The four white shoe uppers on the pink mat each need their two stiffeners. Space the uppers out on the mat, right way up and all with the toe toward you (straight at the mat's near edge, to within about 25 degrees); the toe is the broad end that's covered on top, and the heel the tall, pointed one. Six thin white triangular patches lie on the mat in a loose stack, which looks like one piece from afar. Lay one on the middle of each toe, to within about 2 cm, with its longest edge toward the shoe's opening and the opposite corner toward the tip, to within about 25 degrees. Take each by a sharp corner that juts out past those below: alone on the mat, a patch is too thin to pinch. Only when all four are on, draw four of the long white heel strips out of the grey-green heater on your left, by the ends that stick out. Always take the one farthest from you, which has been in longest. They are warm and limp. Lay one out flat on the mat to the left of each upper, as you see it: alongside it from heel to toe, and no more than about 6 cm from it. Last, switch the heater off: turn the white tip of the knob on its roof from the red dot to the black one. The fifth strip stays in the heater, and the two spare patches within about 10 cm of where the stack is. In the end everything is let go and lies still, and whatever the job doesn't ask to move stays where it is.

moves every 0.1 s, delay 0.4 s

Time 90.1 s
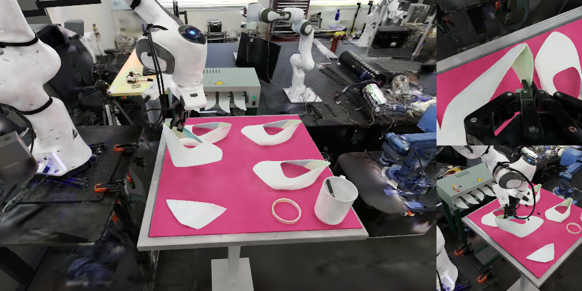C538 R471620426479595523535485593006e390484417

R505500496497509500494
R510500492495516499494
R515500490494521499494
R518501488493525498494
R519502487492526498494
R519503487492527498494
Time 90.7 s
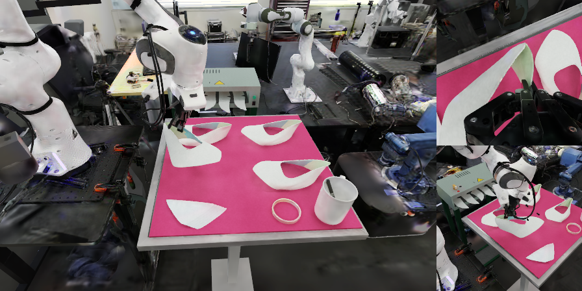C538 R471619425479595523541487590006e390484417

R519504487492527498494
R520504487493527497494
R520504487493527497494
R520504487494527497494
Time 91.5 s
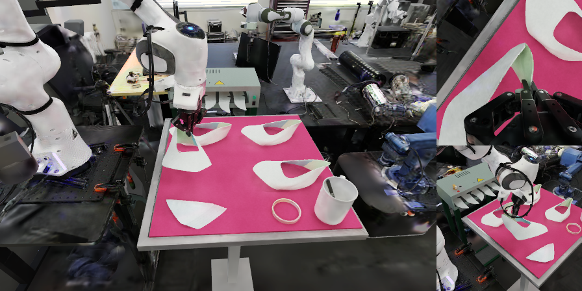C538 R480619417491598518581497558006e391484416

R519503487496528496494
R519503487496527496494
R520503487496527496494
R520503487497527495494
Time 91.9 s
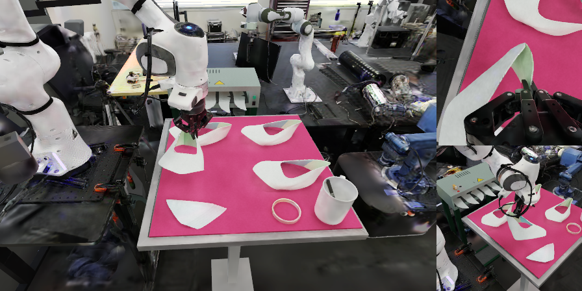C538 R485619414497599515594498534006e392484416

R520504487498528495494
R519504487498528495494
R519503487498528495494
R519503487499527495494
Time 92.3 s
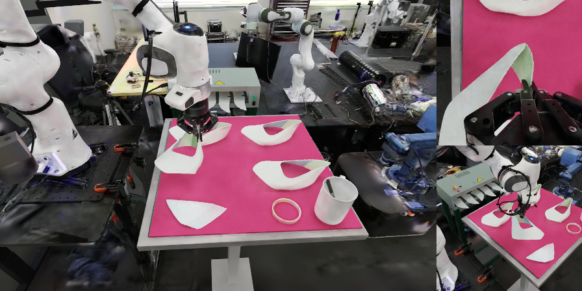C538 R490619410503599511600496507006e394485416

R519502488499527494494
R519503487500527494494
R519503487500528494494
R519503487501528494494
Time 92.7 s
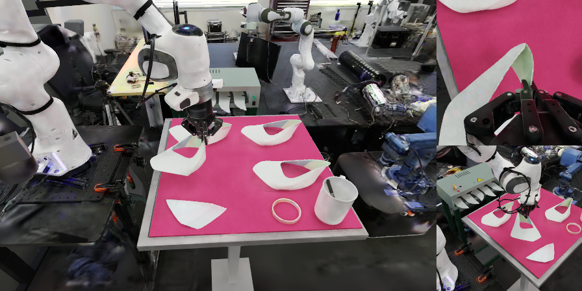C538 R495620406509599508597493479006e395485416

R519502487501527493494
R519502487501527493494
R519502487502527493494
R519502487502527493494
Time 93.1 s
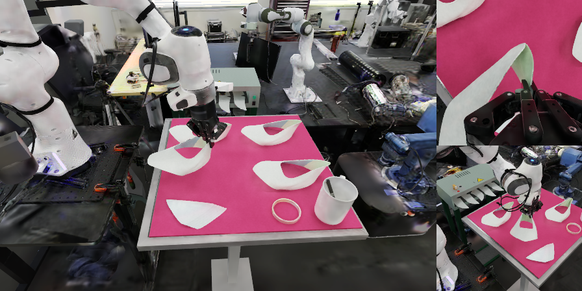C538 R500620402515599505588489453006e397486416

R519502487503527492494
R519503487504528492494
R519503488504528492494
R518517489504525492494
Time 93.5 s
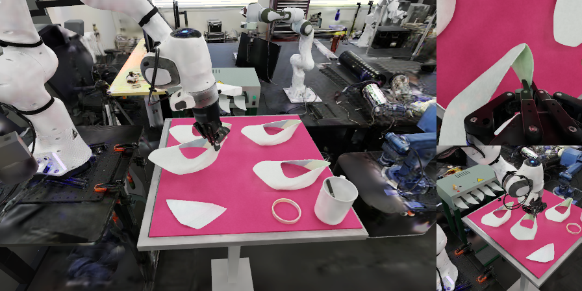C538 R504620398521598501571486431006e400487416

R516530491504521493494
R513535493503516494494
R509538496502511496494
R508534498501507497494
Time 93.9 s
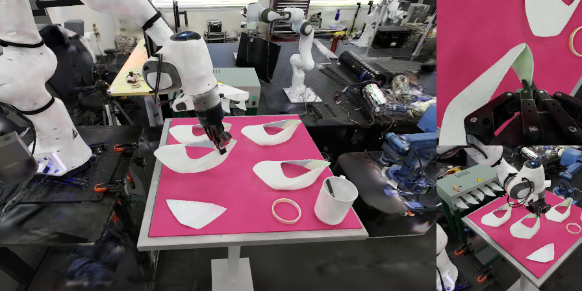C538 R509621394527596498550484415006e403489417

R506528498501504497494
R506522498501503497494
R505517497501502497494
R504514497501501497494
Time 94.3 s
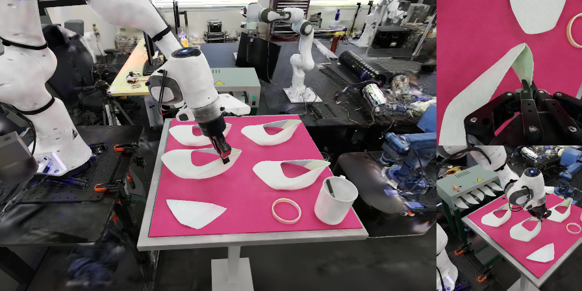C538 R511629393529596496540484410006e410493418

R503512497501501497494
R502511497500500497494
R502510497500500497494
R502510497500500497494
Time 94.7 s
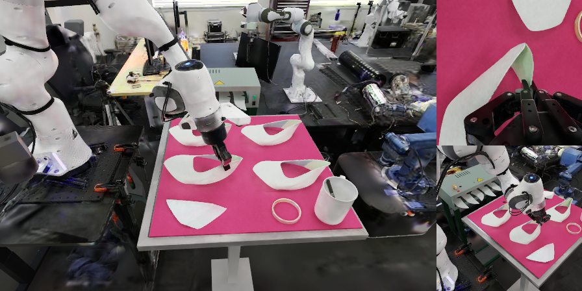C538 R511637393529596496537485408006e415496418

R502508498
R502505497
R502502497
R502501497
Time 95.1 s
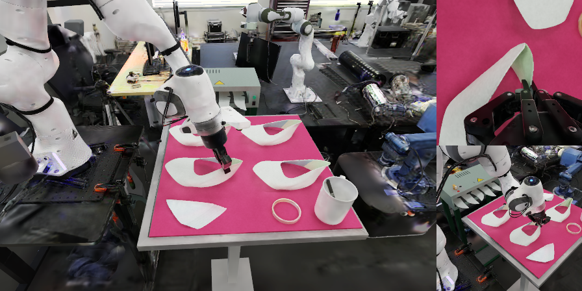C538 R512640393529596496537485408006e418498417

R501500497
R500500498
hold
hold
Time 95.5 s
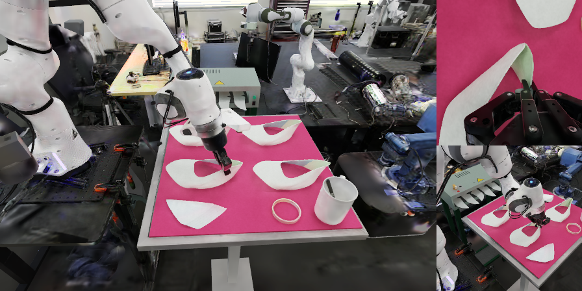C538 R512641393529595496536485408006e419499416

R498500501
R498500501
R498500501
R497500500
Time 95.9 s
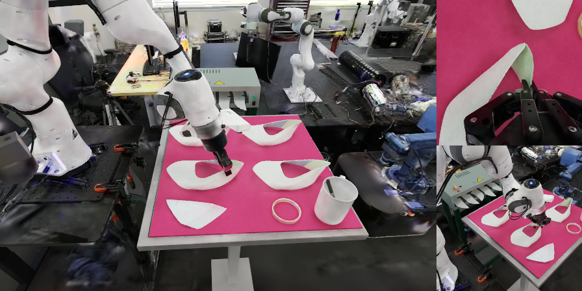C538 R513641392531595496536484408006e419499416

R498500500
hold
hold
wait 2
R499499500500500500516
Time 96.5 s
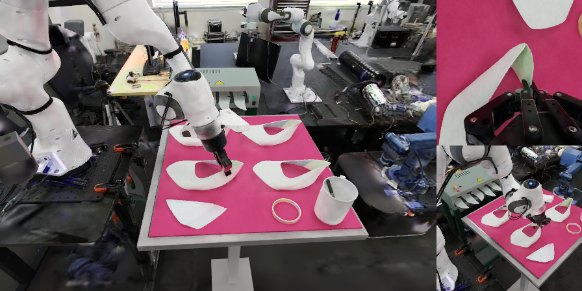C538 R512642393531595496536484408006e419499416

R499499500500500500516
R499499500500500500515
R499499500500500500506
hold
hold
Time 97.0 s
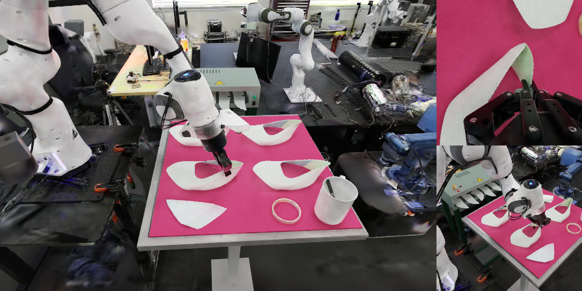C538 R512642393531595496536484408015e419499416

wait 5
R495485501
R491472501
R483453501500498501500
R475440503500496502500
R471452502498489504500
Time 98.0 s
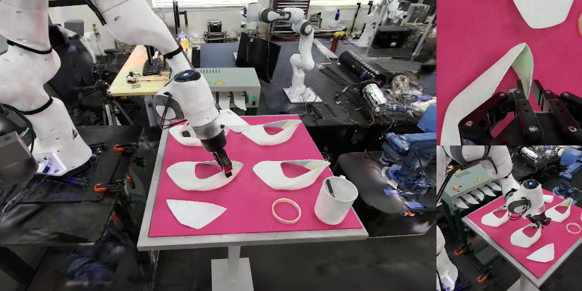C538 R512641393531595496536484408022e417498416

R469469500496484506500
R469488496495479507500
R472500493493476508500
R476504490493474508506
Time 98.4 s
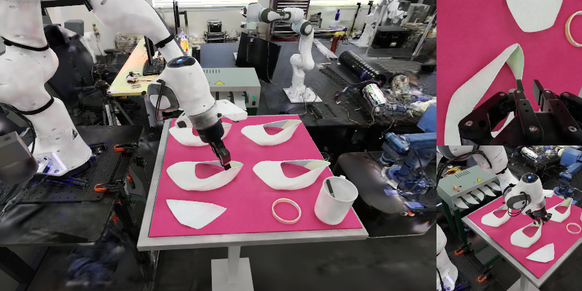C538 R509628392533594495540481410022e409493417

R478504489493474508506
R479502488493473507506
R480501488494473507500
R479500489494473507500
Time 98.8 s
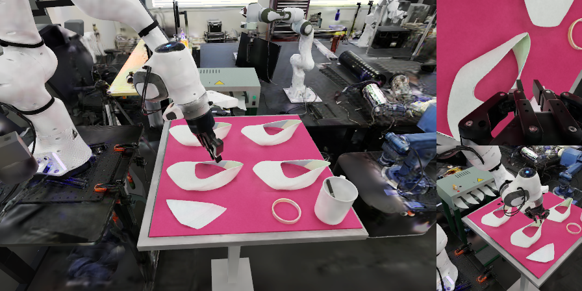C538 R502625391529596496559479422024e401488416

R480500490494473507500
R480500491495472507500
R480500491495472507500
R480500491495472507506
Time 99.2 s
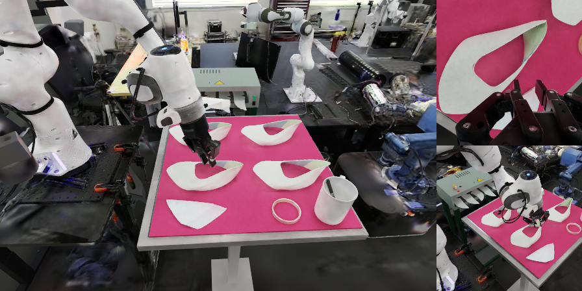C538 R496626387525597497578478442030e399487414

R479500490495472507506
R479500490496472507506
R479500490496473507500
R480500490496473507500
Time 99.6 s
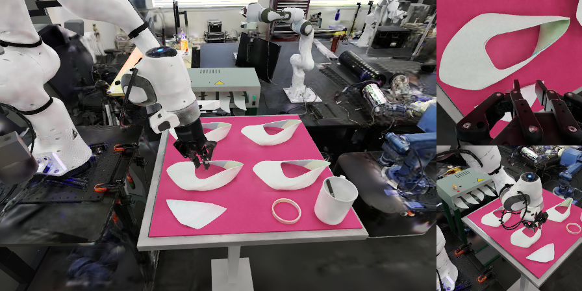C538 R491627385521598497592479467032e397486413

R480500490496472507500
R480500490497472507500
R480500489497472507500
R480500489497472507506
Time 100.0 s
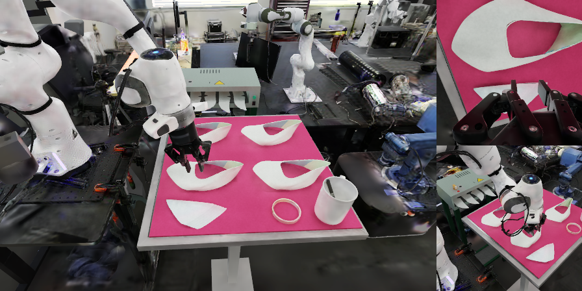C538 R486627382517599498598483494038e395486412

R479500489497472506506
R479500489497472506506
R479500489498472506500
R479499488498472507500
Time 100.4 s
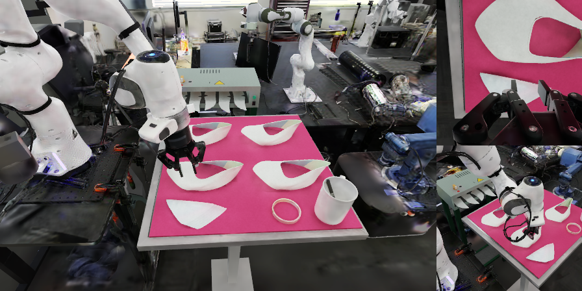C538 R480628379513599499597488521039e394485411

R480499488498472507500
R480499487498472506500
R480499487499472506500
R480512487499473506506
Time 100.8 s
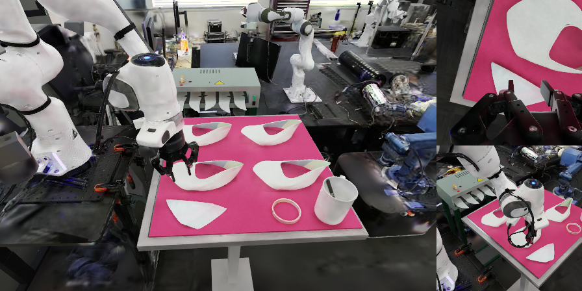C538 R475629377509600500588492547046e392485410

R481522487499475506506
R485522489499482505500
R492527490499488504500
R499529491499494502500
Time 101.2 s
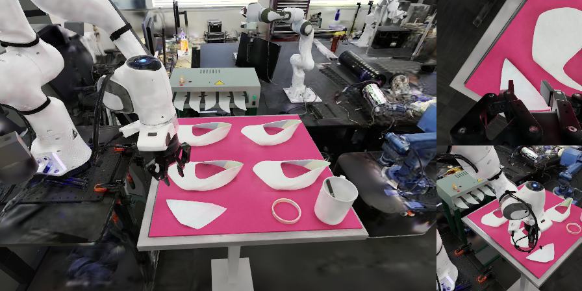C538 R470630375505600500572496570047e391485409

R503529492499496501500
R504528493
R505525494
R506521493
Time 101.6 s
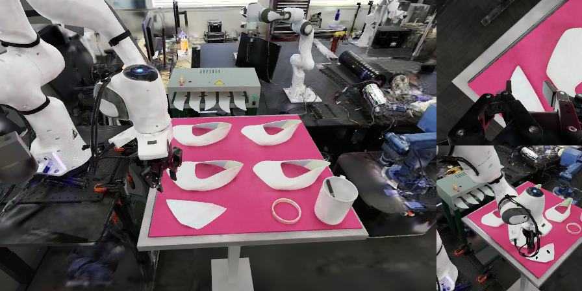C538 R465636374501600501560499580052e394486408

R507518493
R508516493
R508516493
R508516493
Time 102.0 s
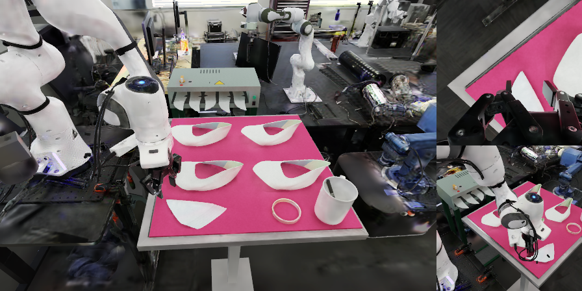C538 R464642374500600501559499581052e399488407

R509513492
R509511492
R509508492
R509507493
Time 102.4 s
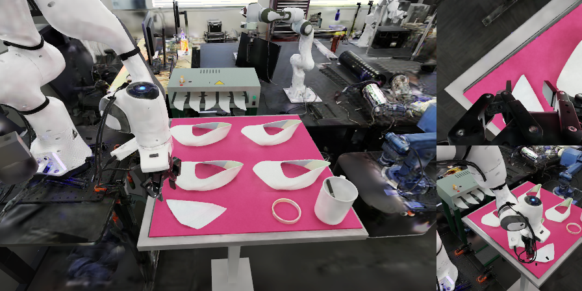C538 R464644374500600501559499581052e401489407

R509506493
R509506493
R508506494
R506505496
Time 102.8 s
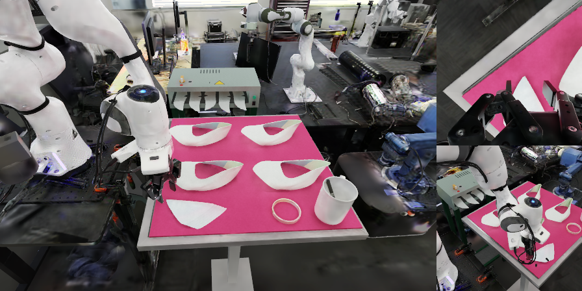C538 R463646373500600501559499581052e403490406

R503503498
hold
hold
R499498501
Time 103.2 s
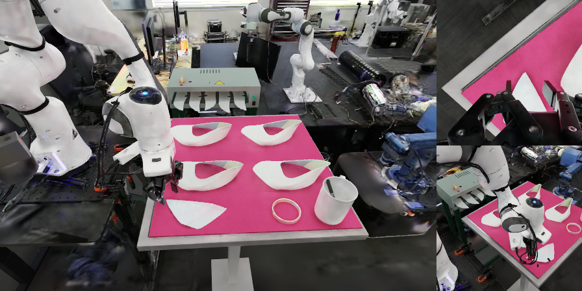C538 R465647372501600500559499581052e404491405

R499498501
R499498501
R499498501
R499498501
